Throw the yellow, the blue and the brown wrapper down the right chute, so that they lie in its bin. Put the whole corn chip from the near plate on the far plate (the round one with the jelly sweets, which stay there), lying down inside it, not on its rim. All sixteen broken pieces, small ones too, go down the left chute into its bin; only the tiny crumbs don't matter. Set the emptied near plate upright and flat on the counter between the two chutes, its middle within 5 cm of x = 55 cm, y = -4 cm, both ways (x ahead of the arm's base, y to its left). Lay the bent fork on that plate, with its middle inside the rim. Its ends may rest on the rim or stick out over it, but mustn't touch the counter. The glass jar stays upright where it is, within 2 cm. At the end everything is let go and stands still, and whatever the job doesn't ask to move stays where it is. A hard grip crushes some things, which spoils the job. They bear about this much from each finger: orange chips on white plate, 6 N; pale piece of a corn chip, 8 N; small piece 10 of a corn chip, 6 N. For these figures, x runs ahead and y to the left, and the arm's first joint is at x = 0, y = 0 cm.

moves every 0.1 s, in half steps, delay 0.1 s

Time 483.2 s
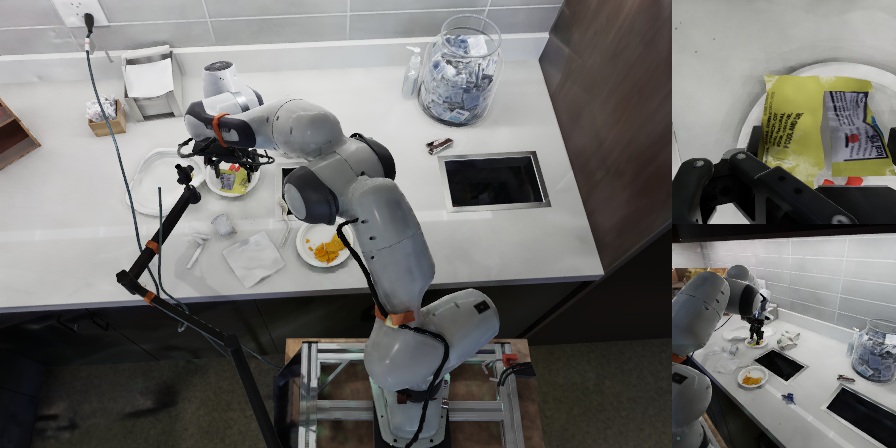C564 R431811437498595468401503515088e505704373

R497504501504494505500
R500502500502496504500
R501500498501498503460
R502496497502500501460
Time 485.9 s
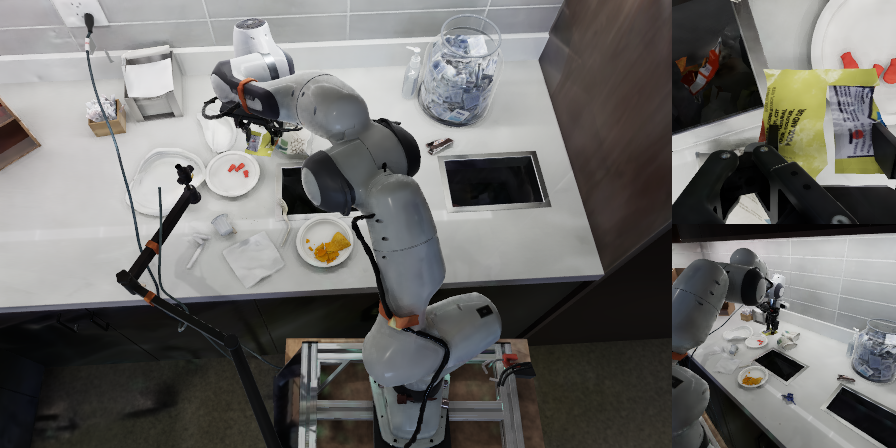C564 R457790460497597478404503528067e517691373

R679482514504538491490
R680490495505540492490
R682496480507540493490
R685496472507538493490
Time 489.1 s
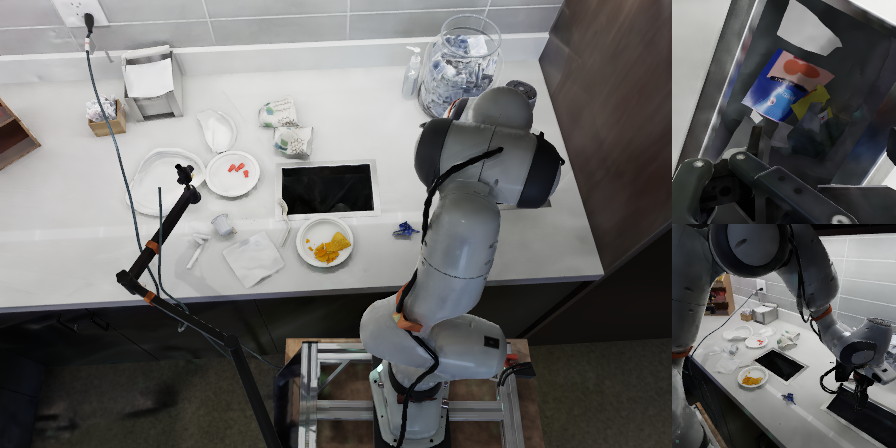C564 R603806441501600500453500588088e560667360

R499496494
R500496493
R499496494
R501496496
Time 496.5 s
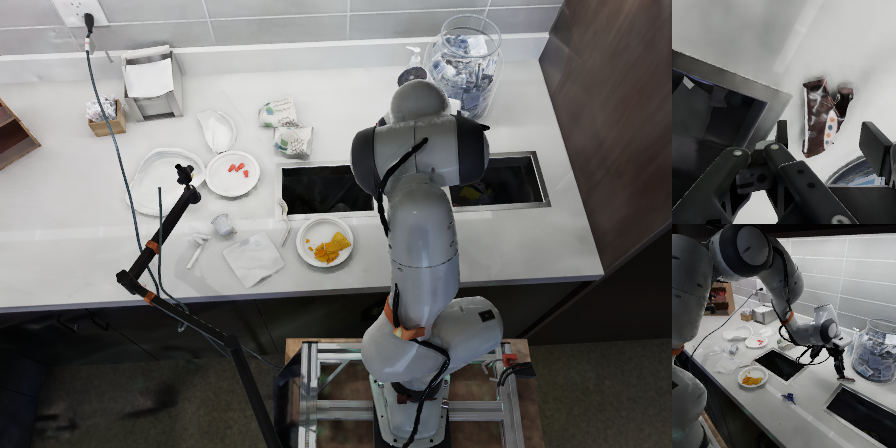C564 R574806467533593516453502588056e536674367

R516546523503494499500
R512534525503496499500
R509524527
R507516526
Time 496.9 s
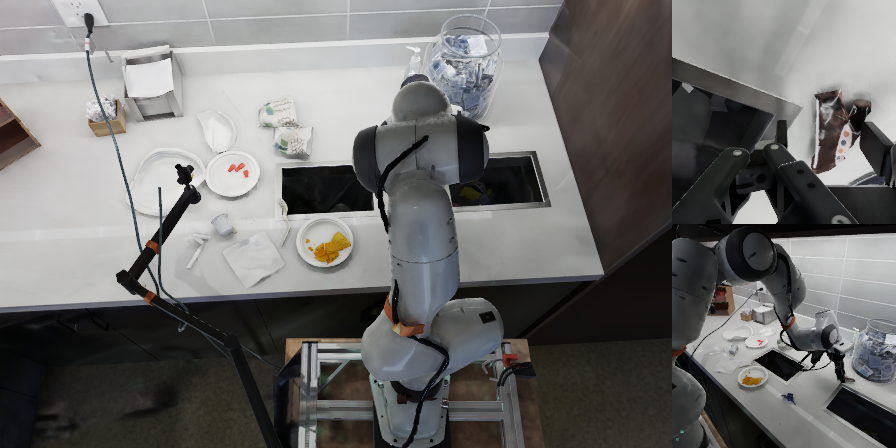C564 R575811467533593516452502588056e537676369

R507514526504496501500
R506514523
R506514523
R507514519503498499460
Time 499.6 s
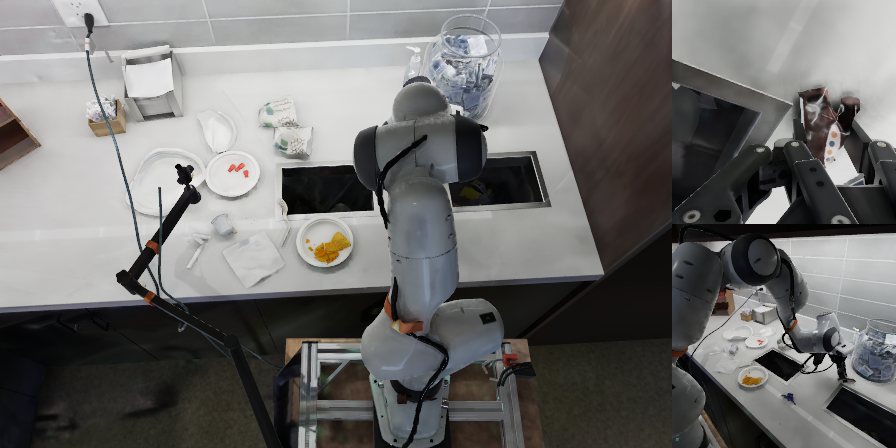C564 R576813470533593518450500587034e537679371

R492460497
R497430486497502505490
R504408472493504510490
R539420437481508528490
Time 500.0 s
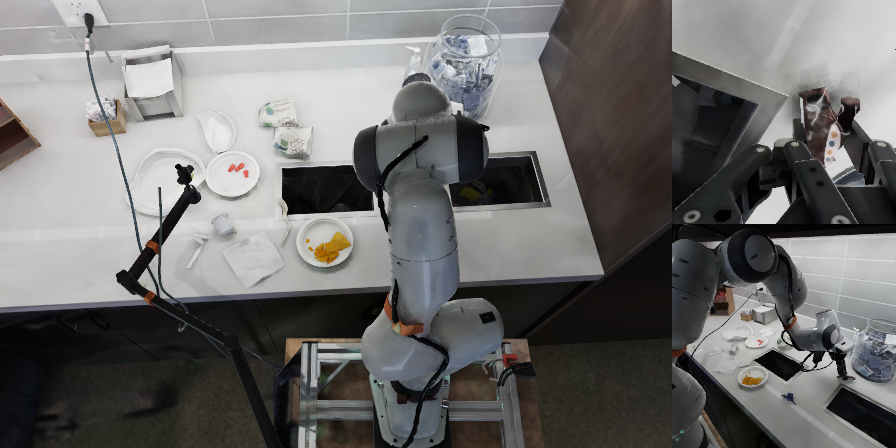C564 R576808470532593519450499587034e538676369

R566438409473510545490
R599474388473510552490
R617500378474508550490
R606526388483506537490
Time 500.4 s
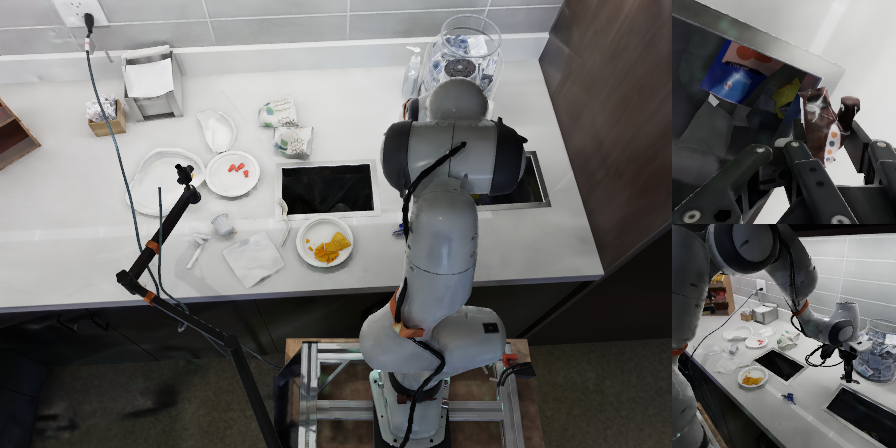C564 R587800457514599506455501589034e549668362

R585540403489502524490
R547538435493500514490
R521530461496500509490
R502516489
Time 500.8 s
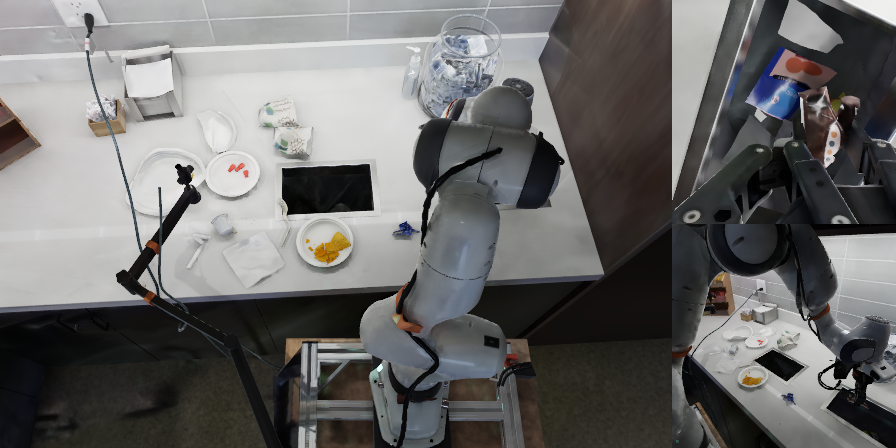C564 R603805440502600499456502590034e560667359

R497508505
R497504512
R498502513
R504502512503502502540
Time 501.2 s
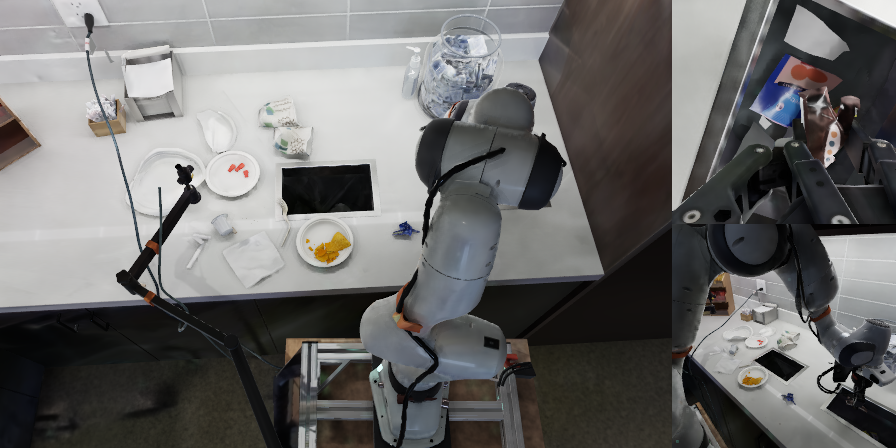C564 R602807439500600499456501590034e561667359

R507500512502502501540
R506500509502500501540
R505502508500500500540
R501504506500500500537
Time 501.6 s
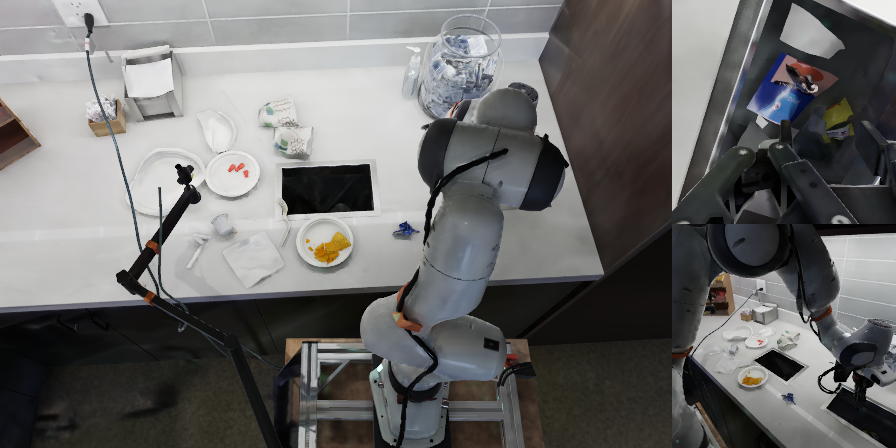C564 R603806440500600500457500590060e561667359

R499506502498500499528
R500504500498500499519
R500502500498500499510
hold
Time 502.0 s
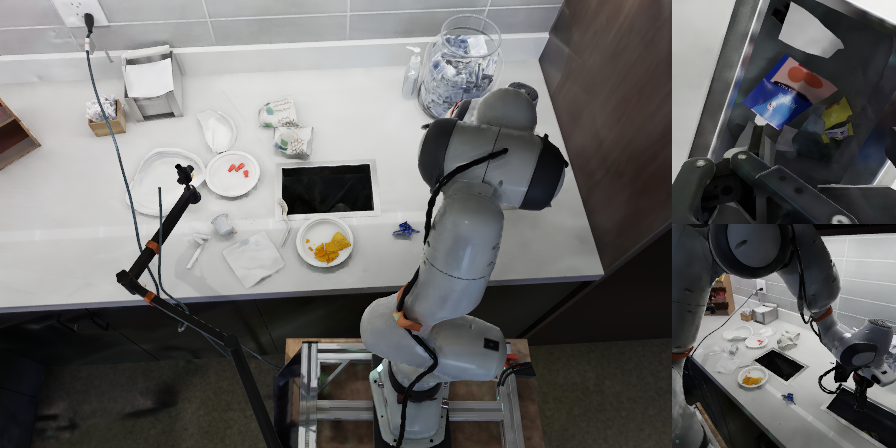C564 R603807440500600500456500590088e561667359

hold
hold
hold
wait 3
R502500497
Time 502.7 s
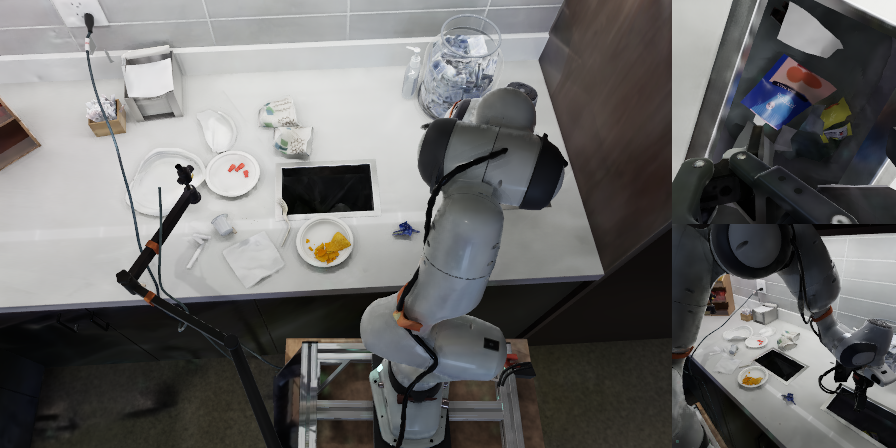C564 R603807441500600500456500590088e561668359

R502500497
R502500497
R502500497
hold
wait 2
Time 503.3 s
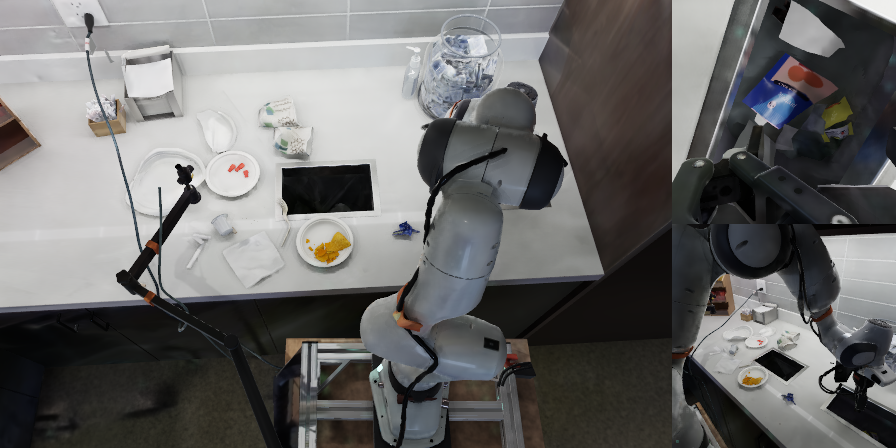C564 R603807440500600499456501590088e561668359

hold
hold
R498482499
R498464499
R485440490502500501474
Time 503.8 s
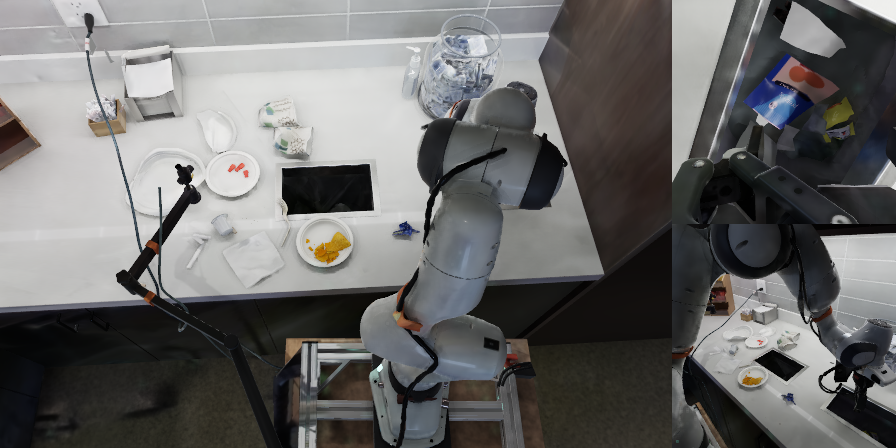C564 R603807440501600499456501590088e561667359

R469420478502500501474
R432430451502500501476
R398448422502500501486
R368472395
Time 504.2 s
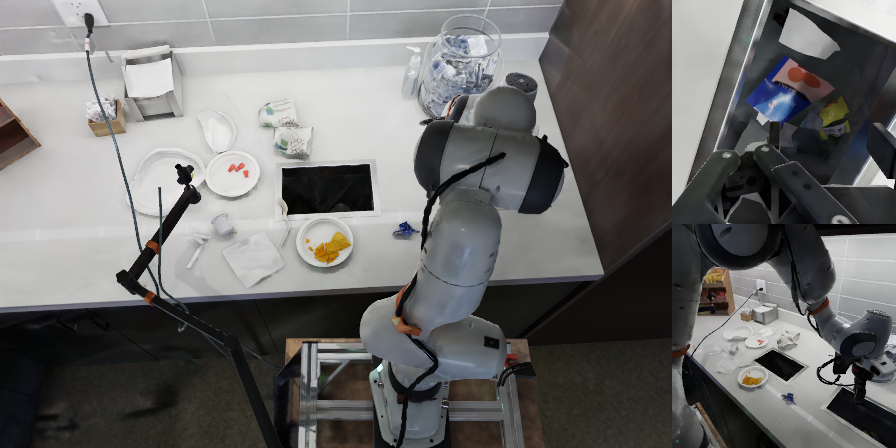C564 R597798438501600498457502590061e558662353

R353486381
R351492377
R351492377507500500500
R352494380507500500500
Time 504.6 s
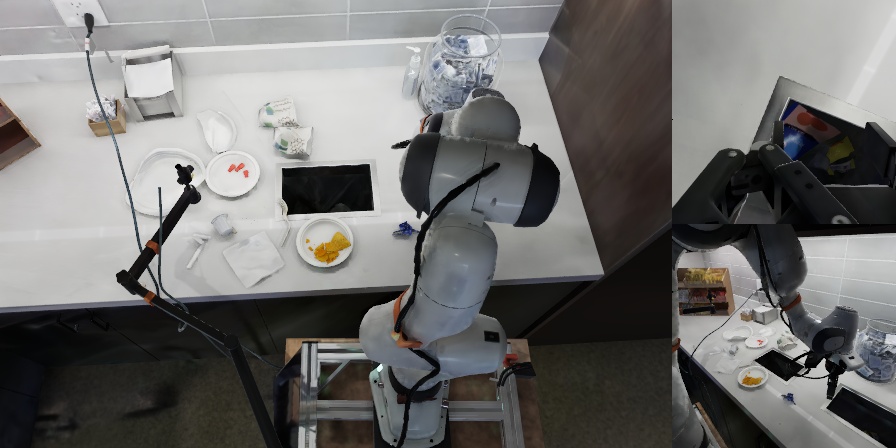C564 R576799422500600496457504590061e551655342

R354496383510500499500
R371500397510500499500
R389502411509500501500
R421498434509500501500
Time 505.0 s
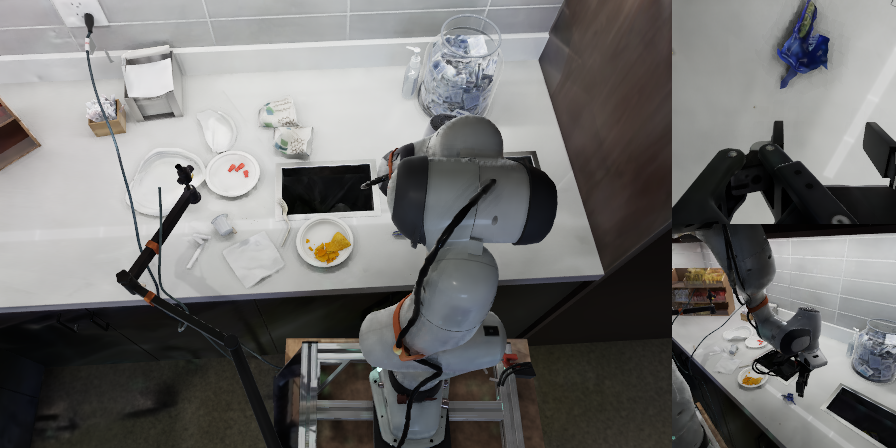C564 R555801406501600496457504590061e547650332

R448496455509500501500
R473492475509500501500
R488490490509500501500
R495490497509500501500
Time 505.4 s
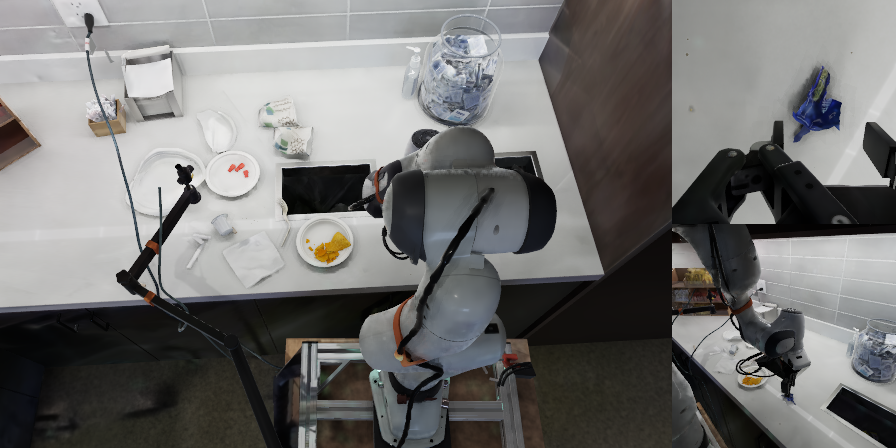C564 R549802401500600496457504590061e546649328

R494490501509500501500
R494490501507500500500
R496492499507500500500
R496492499507500500500
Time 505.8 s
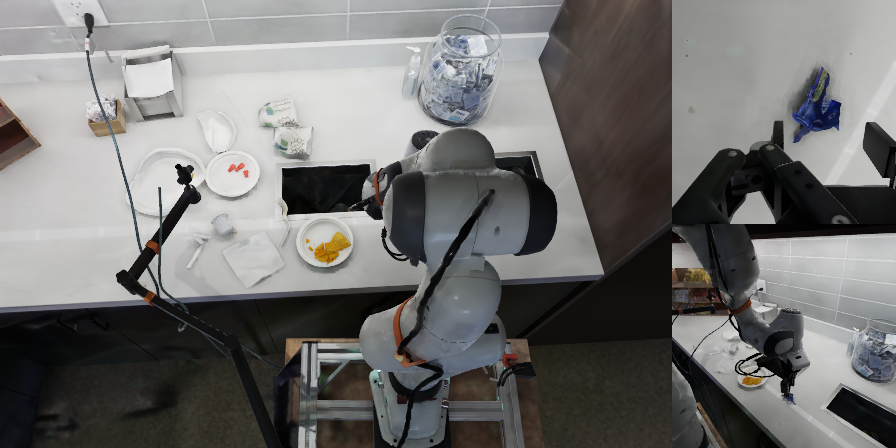C564 R548802401500600498457502590061e546649327

R499494497
R501496498
R503498499
hold
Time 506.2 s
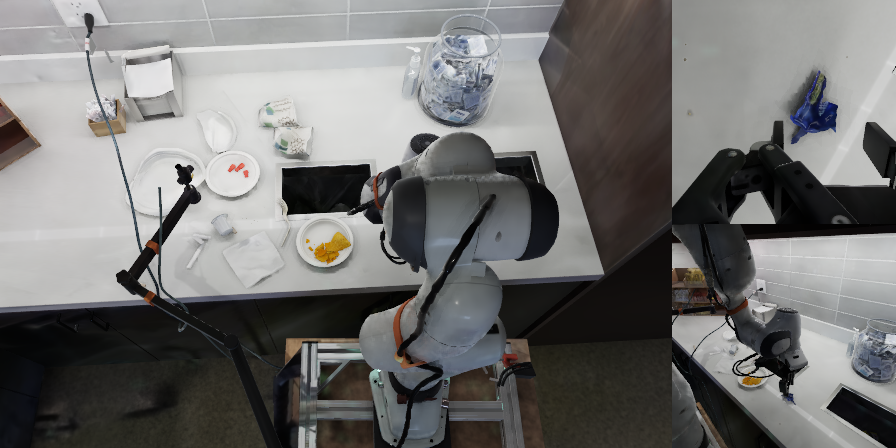C564 R548801401500600500457500590061e546648325

hold
hold
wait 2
R502516501498498499493
R501532498498496499493
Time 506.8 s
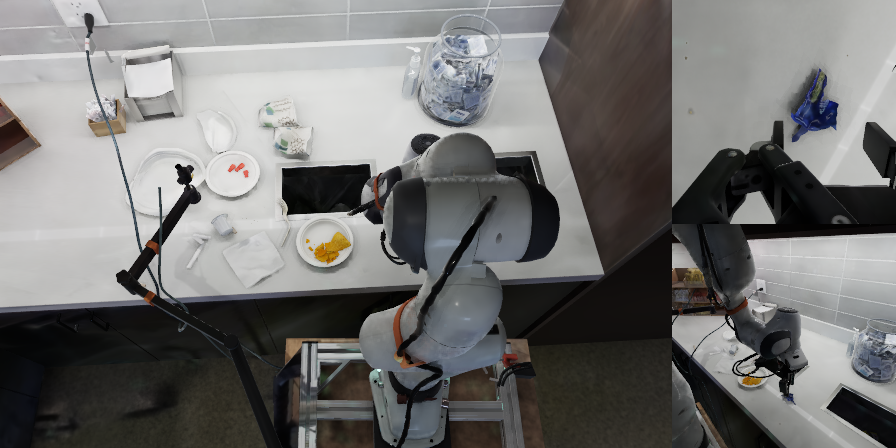C564 R548800401500600500456500590059e546648326

R502546497498496499494
R502556497
R503558499
R502556501
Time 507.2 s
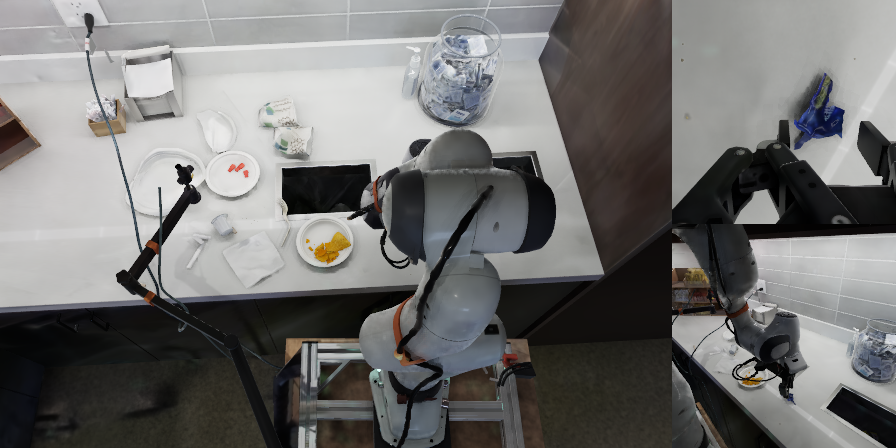C564 R548805400501600501456500590053e546649329

R502550504
R501544506
R503532507
R503522509
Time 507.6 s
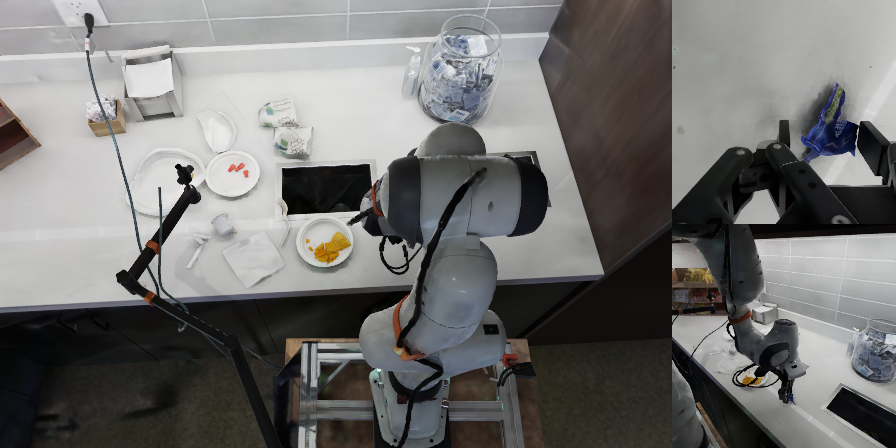C564 R548811399501600500455500590053e546652336

R503514509
R502510511
R502508511
R502510508
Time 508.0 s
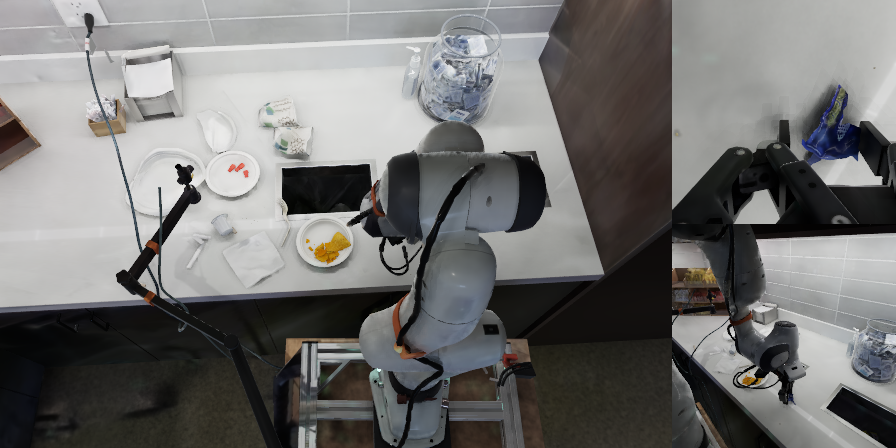C564 R548812399501600500455500590053e546652337

R503510507499498502460
R502508504499496502460
R501504503499498502460
R502502501500498500460
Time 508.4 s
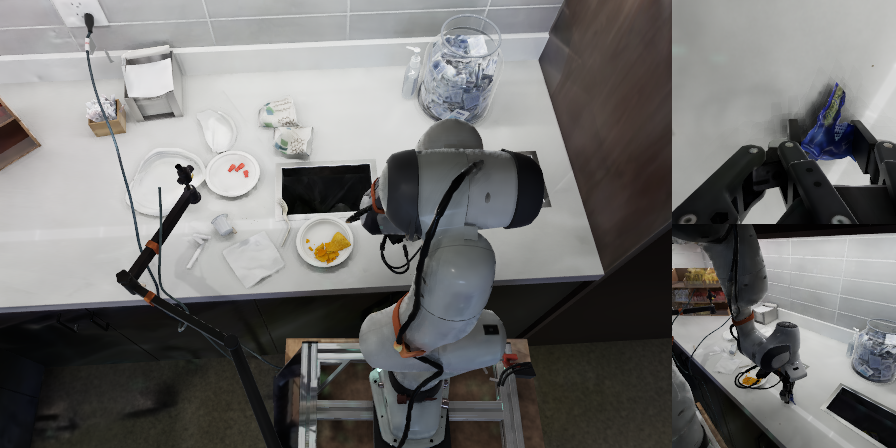C564 R548813400500600500455501589031e545653339

R500498500500498500468
R499498497500500500473
R499498497500500500473
R499498497500500500473
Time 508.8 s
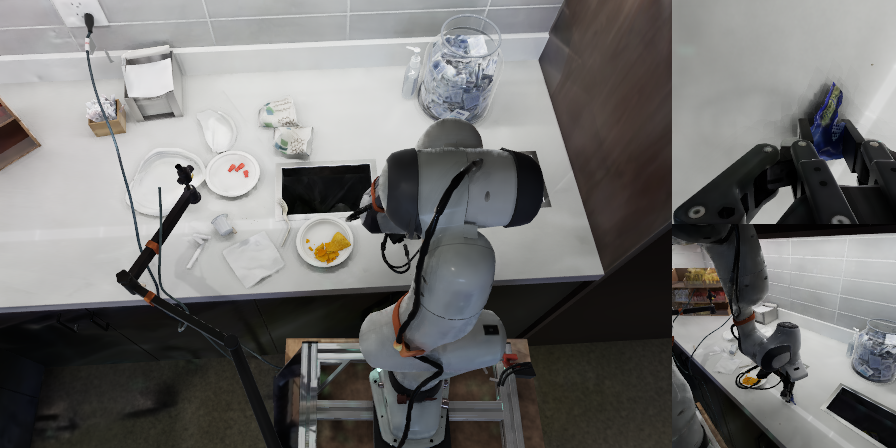C564 R548813400500600500454501589026e546653339

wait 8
R499480497
R499460497
R510430507
R521406511
R559414538
R594432561
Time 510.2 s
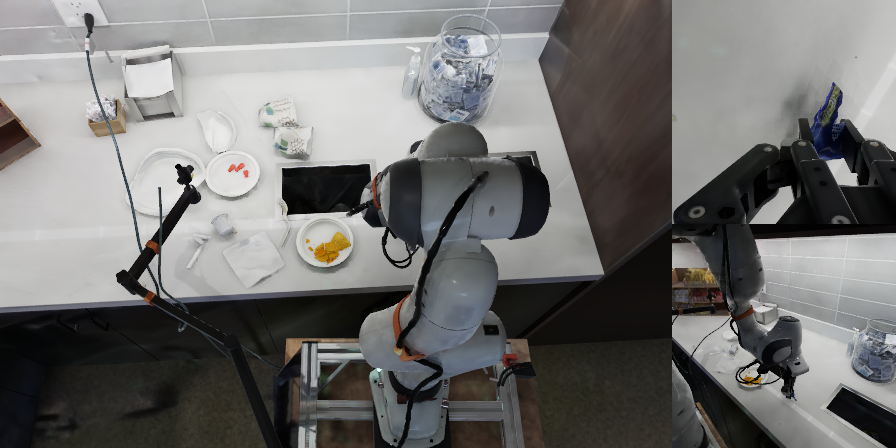C564 R550804403500600500455499589026e547651333

R629460584
R648484599
R655502610
R654516619493500500490
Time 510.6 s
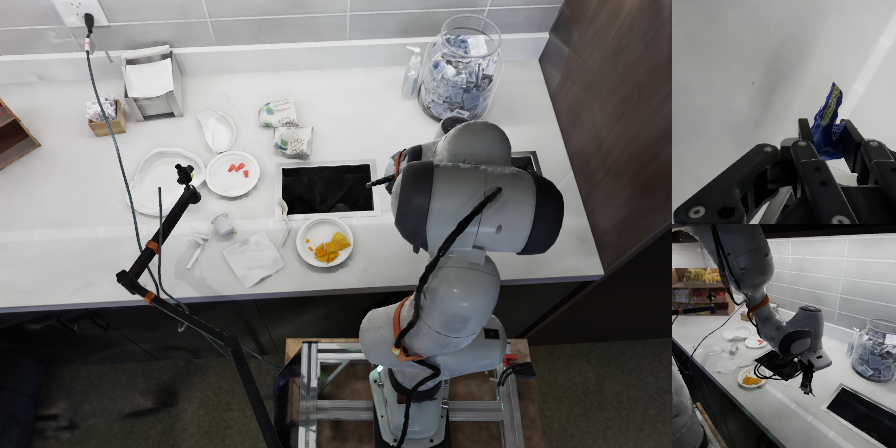C564 R566797413500600503455498589026e550650332

R652534623493500500490
R651548624493500500490
R635560612493498500490
R620568602493498500490
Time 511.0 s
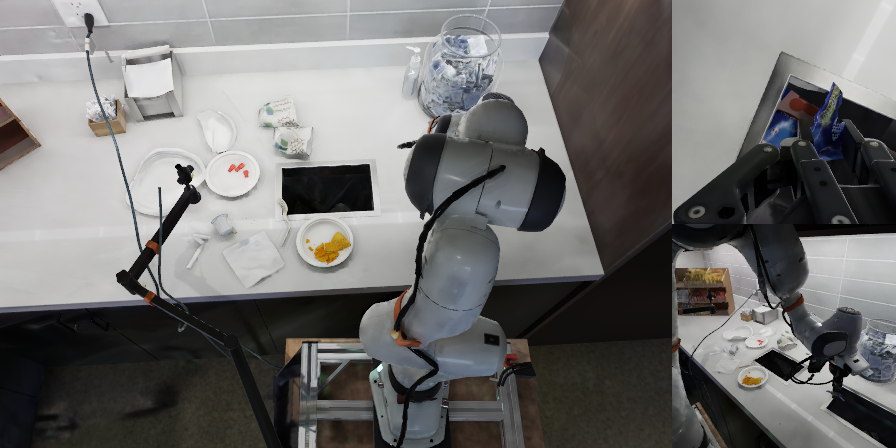C564 R591799431501600503455498589026e556658347

R587560578492498502490
R562550559493498503490
R534532539
R515518524
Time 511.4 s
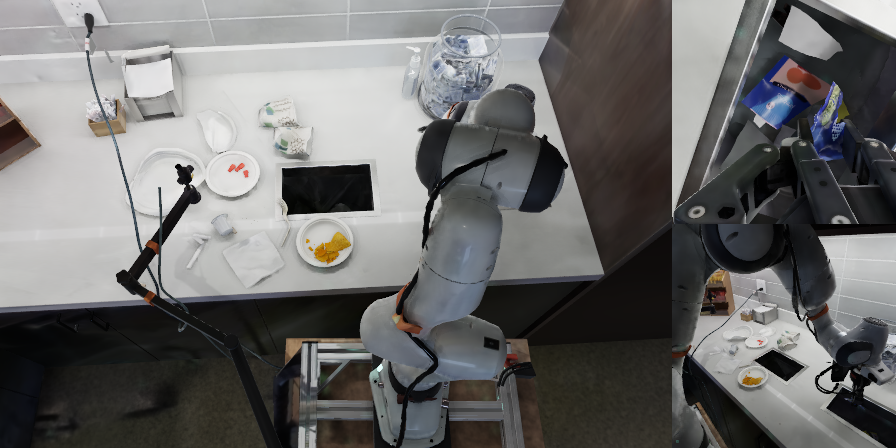C564 R602806440501600501454499589026e560666358

R505510515
R502504508
R501504506497500501540
R501504503497500501540
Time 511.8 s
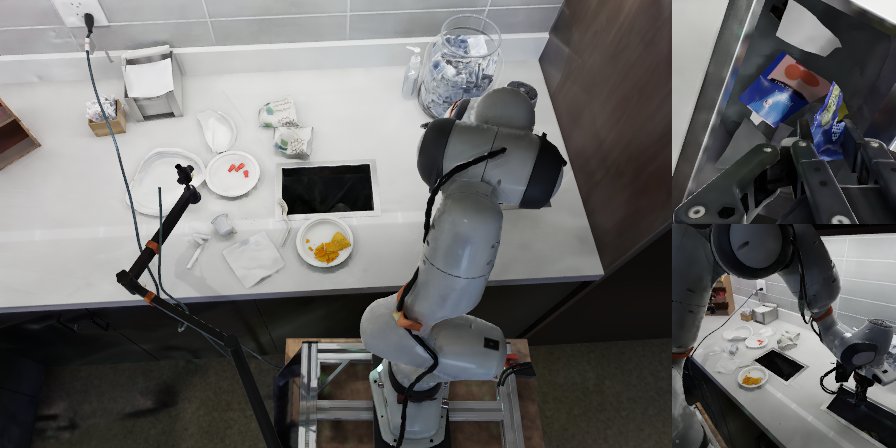C564 R603807442500600500454500589026e561668360

R500504500498502499540
R501504498498502499540
R501502498500502500540
R501500498500502500536
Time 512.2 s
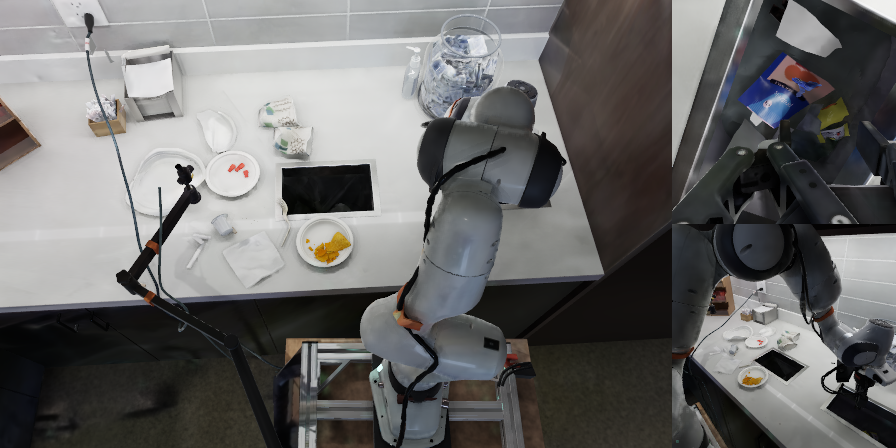C564 R603808442500600499454500589057e561669360

R501498498501502498527
R501498498501502498518
R501498498501502498509
hold
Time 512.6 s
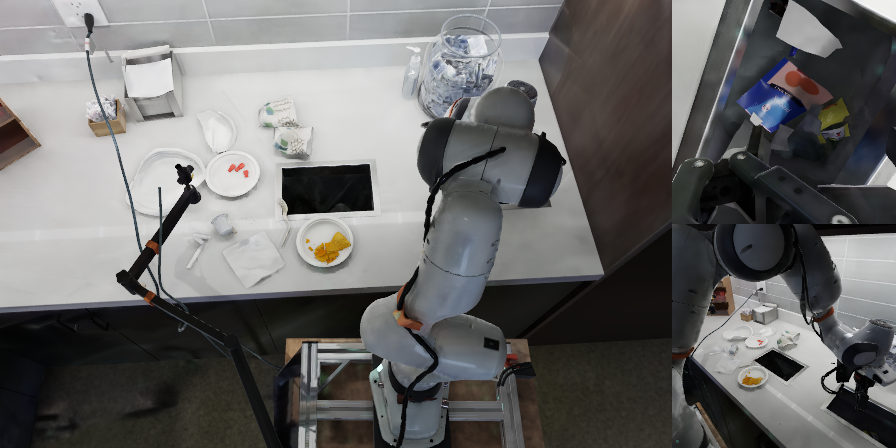C564 R603808442500600499454501589088e561669361

hold
hold
hold
hold
